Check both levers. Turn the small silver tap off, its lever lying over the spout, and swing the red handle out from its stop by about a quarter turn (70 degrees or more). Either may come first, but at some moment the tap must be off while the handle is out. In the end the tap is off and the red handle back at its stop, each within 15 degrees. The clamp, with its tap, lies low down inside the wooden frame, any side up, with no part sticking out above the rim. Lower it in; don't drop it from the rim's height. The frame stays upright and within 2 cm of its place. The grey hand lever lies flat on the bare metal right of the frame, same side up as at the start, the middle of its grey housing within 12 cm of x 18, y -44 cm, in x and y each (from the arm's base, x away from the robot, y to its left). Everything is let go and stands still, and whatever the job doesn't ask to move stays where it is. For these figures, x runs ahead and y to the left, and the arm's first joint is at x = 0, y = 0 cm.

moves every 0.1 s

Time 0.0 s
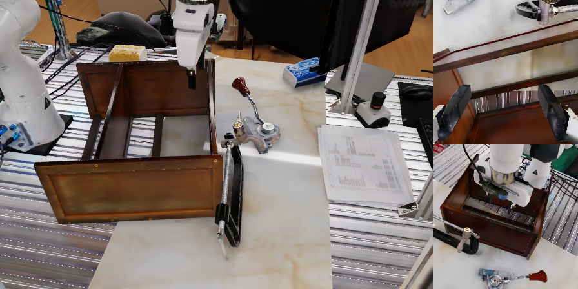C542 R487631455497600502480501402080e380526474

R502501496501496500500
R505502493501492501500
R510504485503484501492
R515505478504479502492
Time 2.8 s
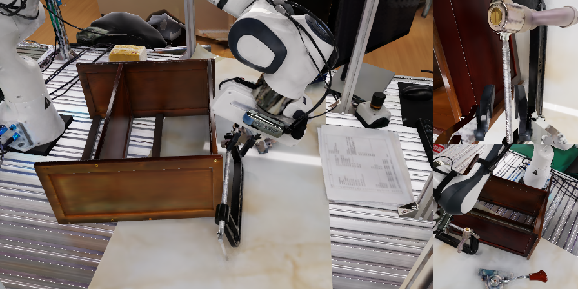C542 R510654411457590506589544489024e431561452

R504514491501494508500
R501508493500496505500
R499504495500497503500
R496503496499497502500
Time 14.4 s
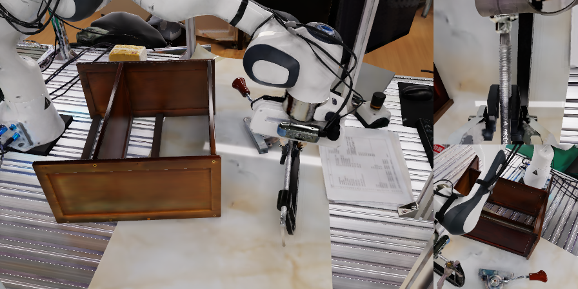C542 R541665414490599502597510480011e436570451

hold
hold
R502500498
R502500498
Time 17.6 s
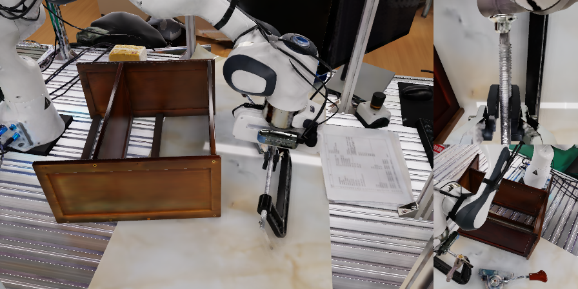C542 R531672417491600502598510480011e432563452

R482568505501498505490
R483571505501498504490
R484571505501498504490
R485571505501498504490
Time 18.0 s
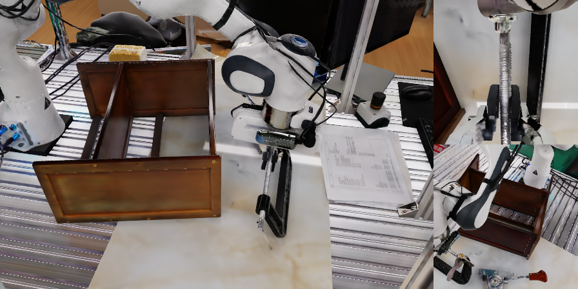C542 R531672417490600502598510480011e432562452

R486570505501498504490
R500500500500500500490
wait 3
R497502501500500501490
R495504501501499503490
R489508503501499506490
R484511504502498509490
R479515505503498513490
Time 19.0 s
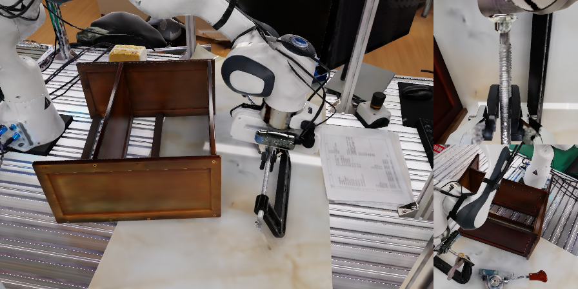C542 R529672417488599503597512480011e432562452

R475519505503498516490
R475524505503498518490
R475529504503498519490
R476534504503498519490
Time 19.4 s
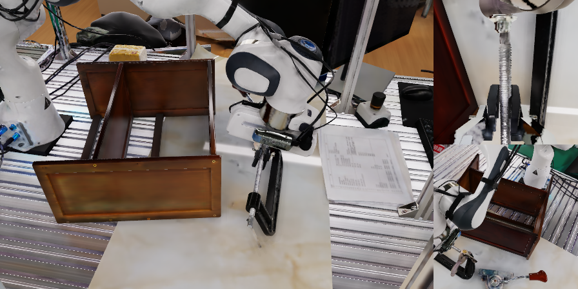C542 R524671418478597506595523480011e433564452

R475539504503498519490
R475543504502498518490
R475547503501497517490
R480552502500497512490
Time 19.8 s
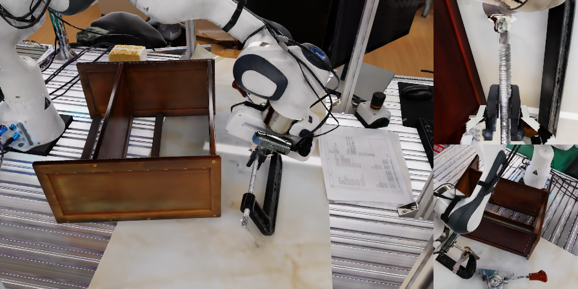C542 R521672419469595510593533481011e435567451

R485557502499497509490
R493560500498497503490
R499565499497497499490
R504569498496497495490
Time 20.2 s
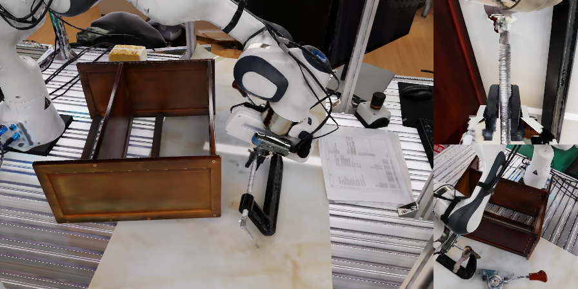C542 R521673419468594510592533481011e435568451

R500500500500500500490
R500500500
R495496502501500503490
R494497502501500503490
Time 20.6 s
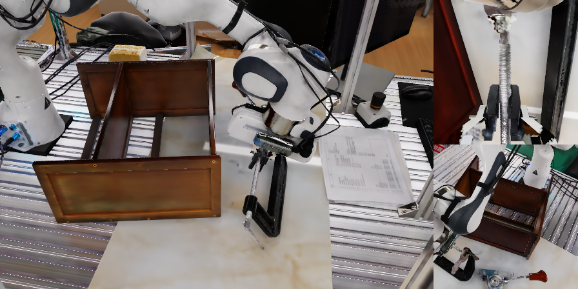C542 R523673418471595509593530481011e435568451

R493499503501500503490
R493500503501500503490
R493501503501500503490
R492501503501500503490
R492501503501500503490
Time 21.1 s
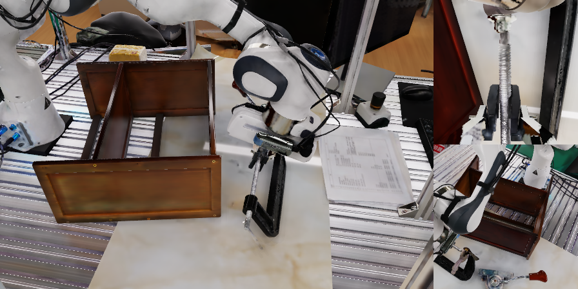C542 R523673418471595509593530481011e435568451

R493501503501500503490
R495502502
R497503501
R498503501
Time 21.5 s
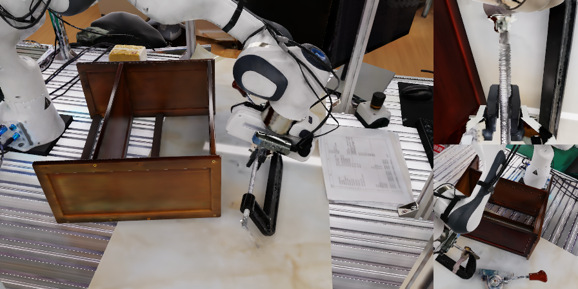C542 R521672419469595510593532481011e435567451

R499503500
R499503500
R501500500499500499490
R504496500498499497490
R510487499497498492490
R517479499495498488490
R530478496494498483490
R538479494494498481490
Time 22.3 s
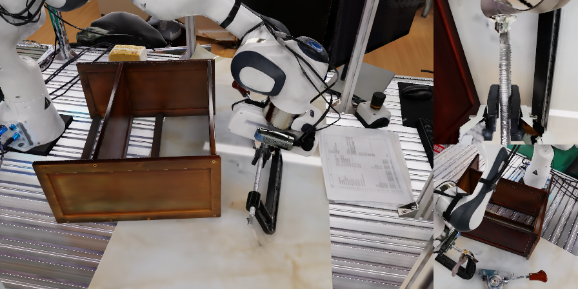C542 R526670419477597508595524481011e433565451

R545484491494498480490
R548487488494499480490
R538488488495499484490
R537490488495500486490
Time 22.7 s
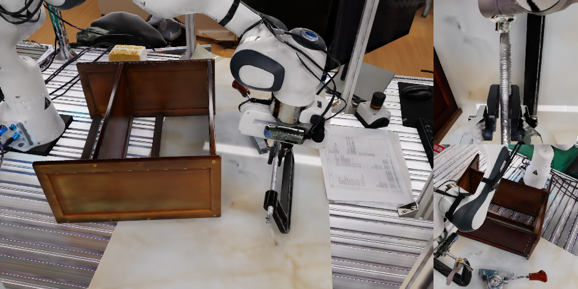C542 R535669418491599504598510481011e433565451

R536492488496500488490
R537494488496500489490
R535494489497500490490
R535495489497500491490
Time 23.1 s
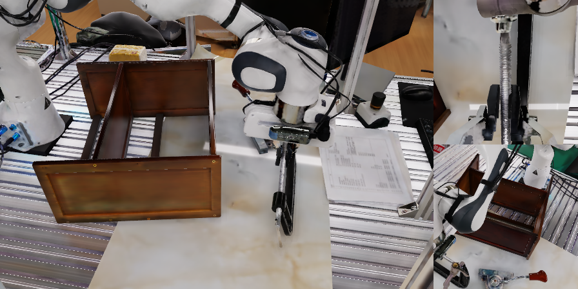C542 R540669417496600503598505481011e434566451

R534495489497500491490
R533496489497500492490
R532497489497500492490
R531497490497500493490
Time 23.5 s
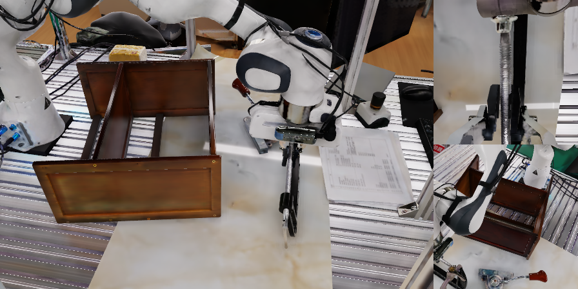C542 R543668416498600503598503481011e435568451

R530498490497500493490
R529499491497500493490
R525499492497500494490
R522499493498500495490
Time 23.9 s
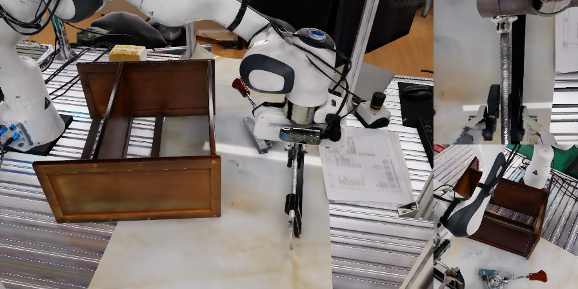C542 R546668415500600502598500481011e436570450

R520499494498499495490
R519499494498499495490
R518499495498499495490
R517499495498499495490
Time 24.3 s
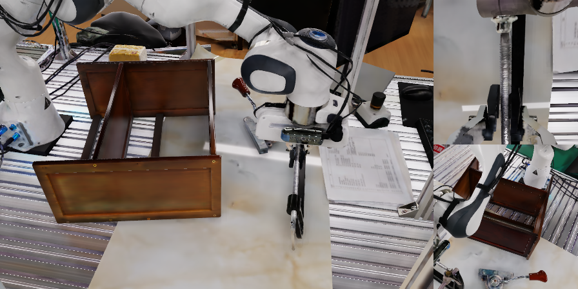C542 R547668415501600502598500481011e437572450

R516499495498499496490
R513499496498499496490
R509499497498499497490
R504499498
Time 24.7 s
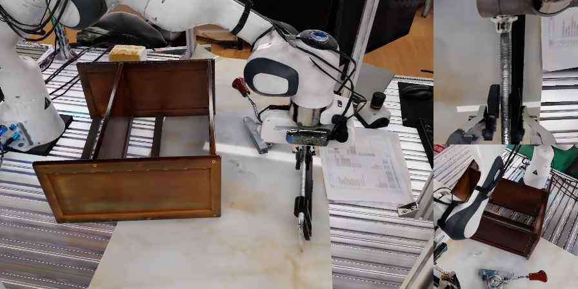C542 R551668414504600501598496481011e438574450

R500498500
R498498500
R498498500
R497498500
R497498500
R497498500
R497498500
R496500500
R495502500500501502490
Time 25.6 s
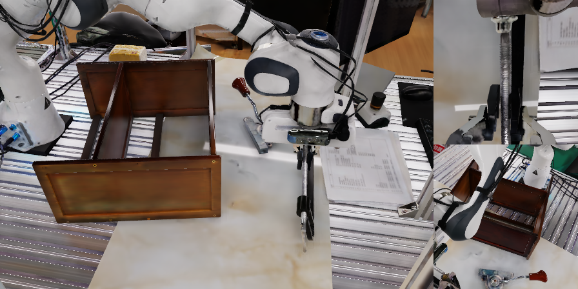C542 R552668414505600500598495482011e438574450

R490506501
R486509502500501504490
R479512503501501504490
R472515504501501505490
R466518506501501506490
R462521507501501507490
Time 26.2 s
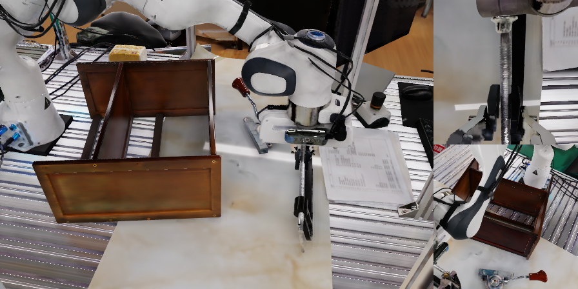C542 R550669414505600500598495482011e437572450

R458525508502501508490
R457529509502501508490
R455533509502501508490
R454537509503501509490
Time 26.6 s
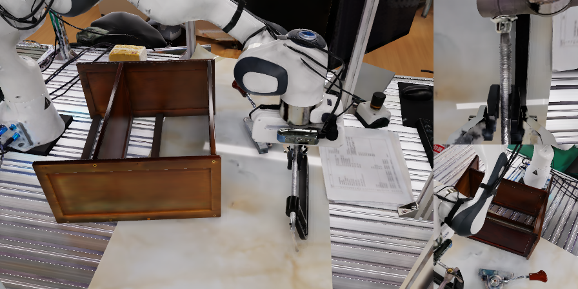C542 R546669415504600499598496482011e435568451

R452541510503501510490
R453544510503501510490
R455547510503501510490
R457549509503501509490
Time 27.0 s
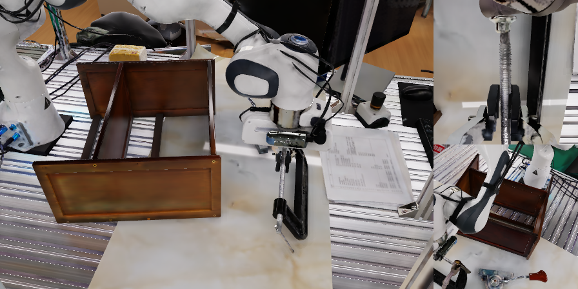C542 R539672416500600499598499482011e433565452

R461551509503501508490
R465552508503501507490
R470551507503501506490
R474549507503502506490
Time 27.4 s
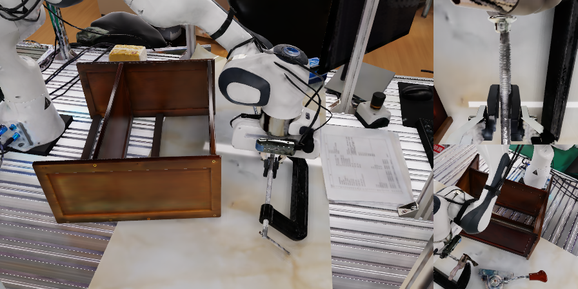C542 R533678417495600500598504483011e433564452

R478546506503502505490
R482543505503502504490
R485540505503502504490
R487538504502502503490
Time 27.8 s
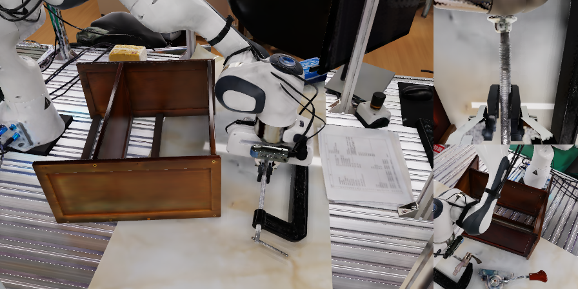C542 R529684418493600501598507483011e433565451

R489536504502501503490
R489535504502501502490
R490533504502502502490
R490530503502502502490
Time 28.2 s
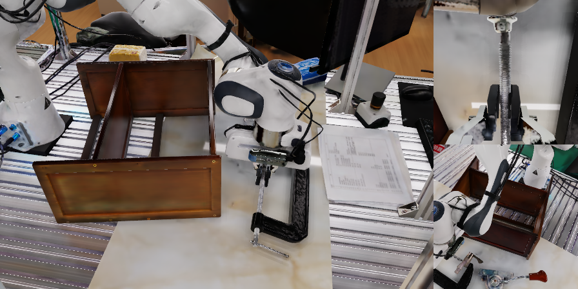C542 R528687418493600501598507483011e434566451

R490527503502502503490
R490526503502502503490
R490526503502502503490
R490526503502502503490
R490526503502502503490
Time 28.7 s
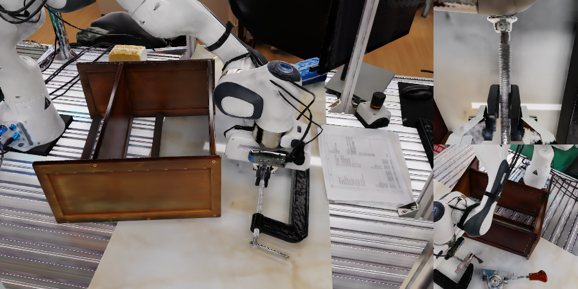C542 R528688418493600501598507483011e434566451

R491525503502502503490
R493519503502502502490
R496509502
R497502502
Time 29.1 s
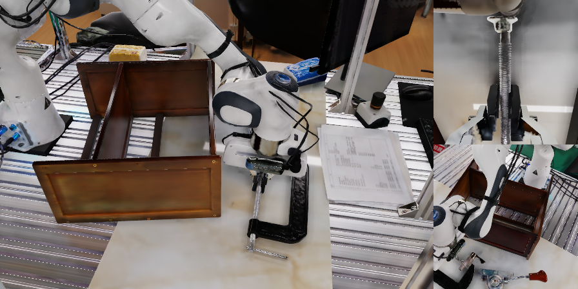C542 R526693418491600502598509483011e435569450

R497502502
R497502501
R497502501
R497502501
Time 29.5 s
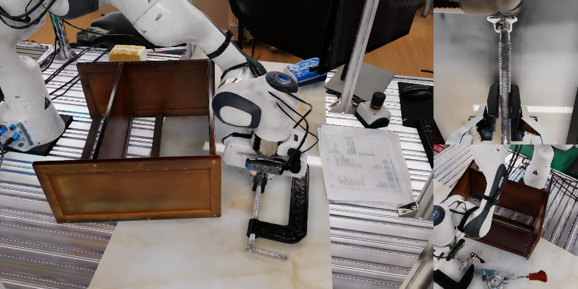C542 R526693418492600502598509482011e435569449

R497502501
R497502501
R496501502500500501523
R495499502500500501523
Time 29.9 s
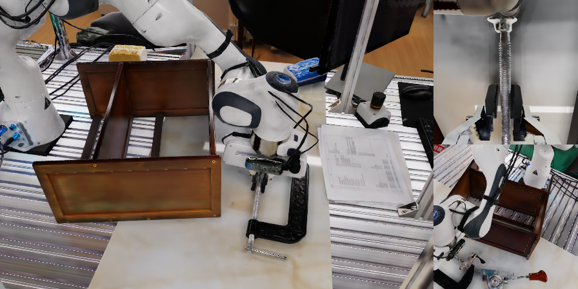C542 R526693418491600503598510480023e435568449

R496489501500499501518
R498480501
R500458501
R502436501
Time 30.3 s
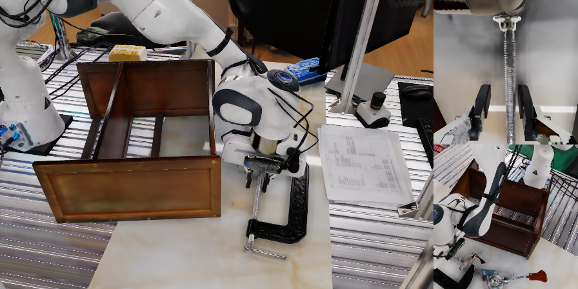C542 R525692418489599503597511479033e434568449

R503421506498498500500
R503414512496498501500
R502433527490498504500
R502454538485497508500
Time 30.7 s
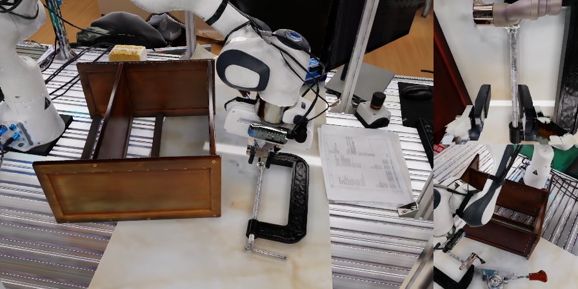C542 R526669421486599499596514477033e429558454

R502476540485497508500
R503489544483497509506
R504494541482497510506
R505494531484498508500
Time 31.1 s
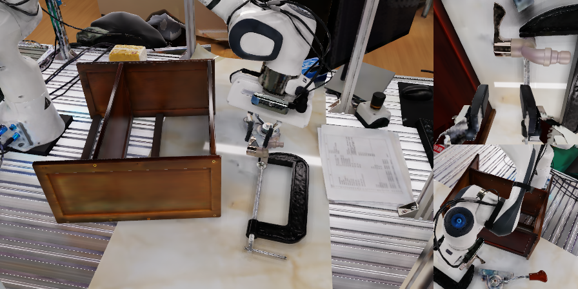C542 R524666435475596484594521474038e431557463

R508494533484498508500
R510495535483498509500
R511496529485497508500
R513498535484497509505
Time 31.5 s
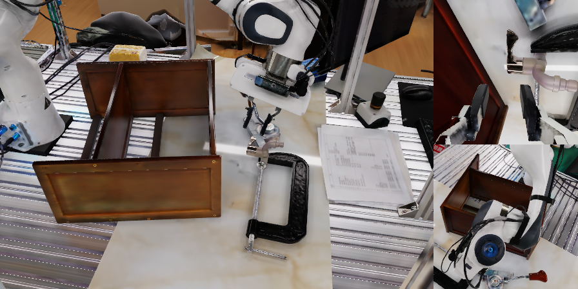C542 R523665446465589471591526469039e435561471

R513499535484497509505
R512499533485497508500
R512507525489497506500
R511512516493496503500
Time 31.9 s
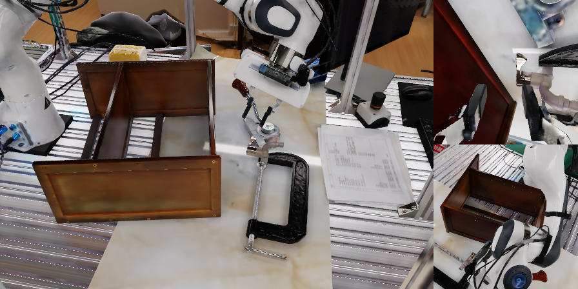C542 R524666456457581460589530464042e440569478

R510515507495496502500
R508513503497496501500
R507509503497496501500
R507505505498496500500
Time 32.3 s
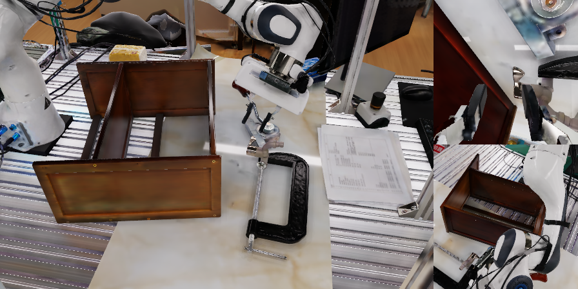C542 R523672456455579458588530463042e442573480

R507503506498496500500
R507503507498495500500
R507503507498495500500
R507503506498495500500
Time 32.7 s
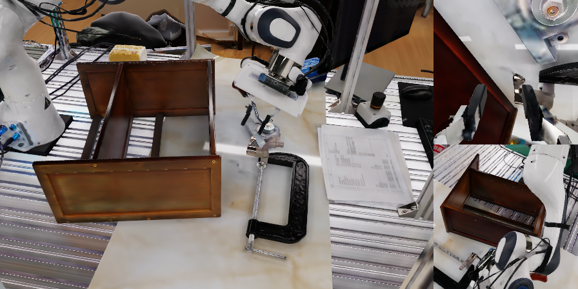C542 R523674457455578458588531463042e443575480

R508501505498495500500
R509499504498495500500
R509497503499495499500
R509495503499495499500
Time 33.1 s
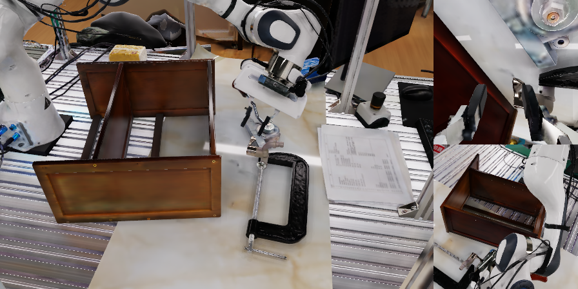C542 R523675457454578457588531463042e443576481

R508495503499495499500
R508495504499495499500
R507496504499496500500
R506497503500496500500
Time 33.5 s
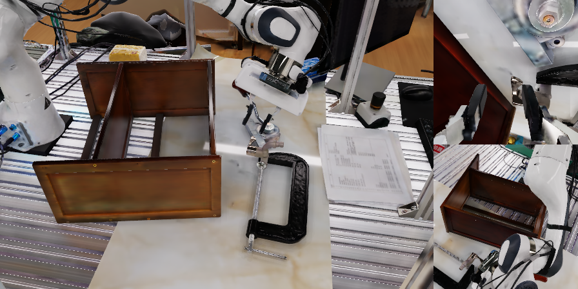C542 R524674458456578455589529464042e443576482

R504499501501497500500
R502501498
R501502497
R500502498
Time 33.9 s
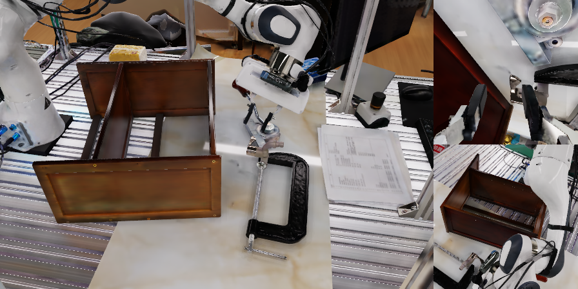C542 R525673458457577454589530466042e443576483

R501503499
R500502501
hold
hold
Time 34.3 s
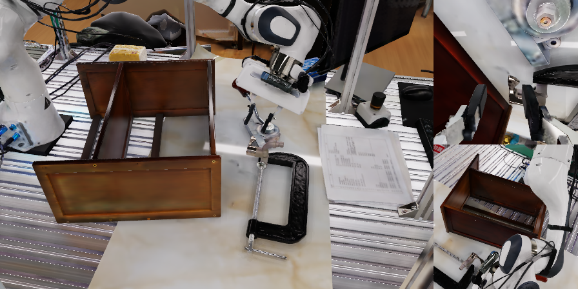C542 R525674458457578454589529466042e443576483

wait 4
R499500502
hold
hold
hold
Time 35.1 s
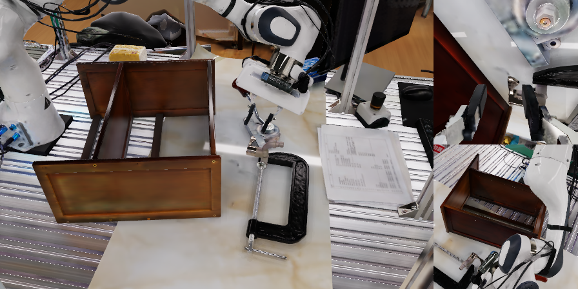C542 R525674458457578455589530466042e443576482

hold
R500504497500501499500
R502509494501502498500
R500514491501502498500
R498517491501502498500
R496517492
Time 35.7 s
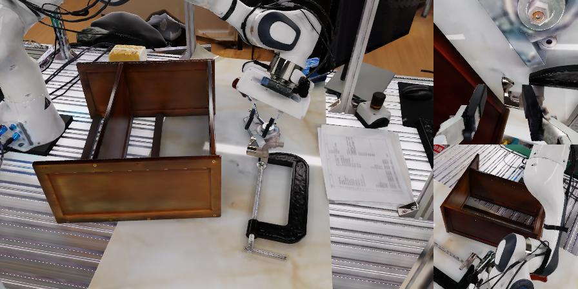C542 R526676456458579456590528466042e443576481

R496515495
R495512497
R495511497
R495510497
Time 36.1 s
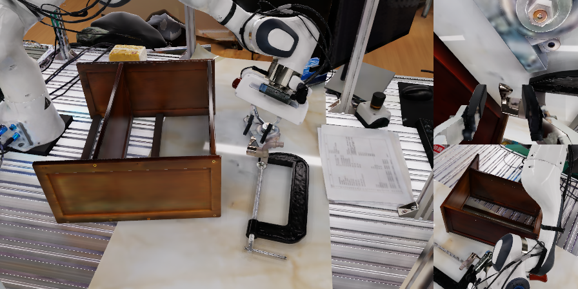C542 R525680454458580456590529466042e443577480

R495510496
R496508497
R497505498
R498503499
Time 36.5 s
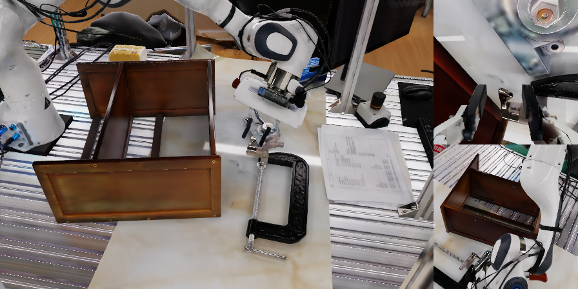C542 R524682453458580457590529466042e444577480

R499502500
R499502500
R499502500
R499502500
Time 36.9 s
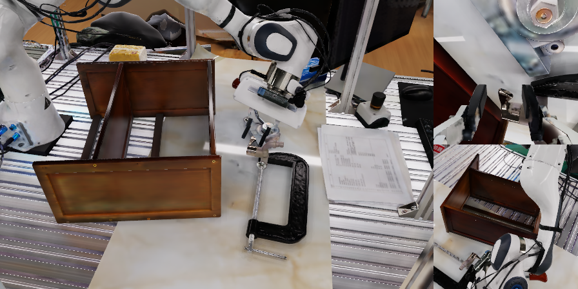C542 R524682453458580457590528466042e444577480

hold
hold
hold
hold
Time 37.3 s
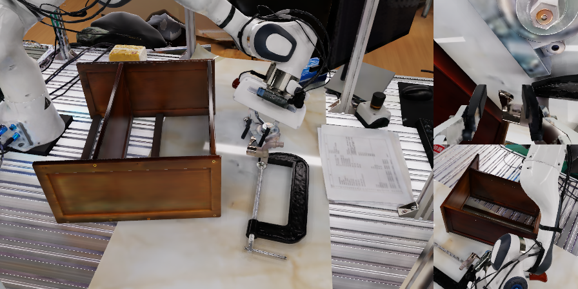C542 R524683453458580457589528465042e444577480

hold
R500499499500500500495
R500499499500500500495
R500499499500500500495
R500499499500500500495
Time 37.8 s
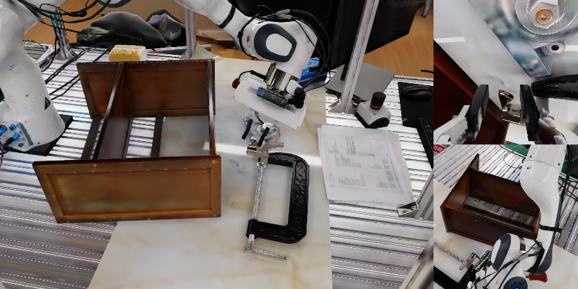C542 R524683453458580457589528465038e444577480

R500499500500500500495
R500500500500500500495
R500500500500500500495
R500500501500500500495
